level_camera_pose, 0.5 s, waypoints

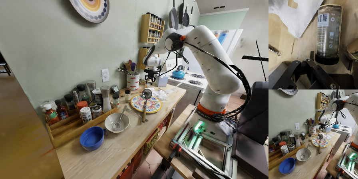R 208 430 1025, -8 99 -12, -86 -1 51, 64. Camera 457, 2 45 89, 100 -5 0
R552607506492599488414499551064

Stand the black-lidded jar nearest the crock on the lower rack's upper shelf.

R553607506493599488414500551064
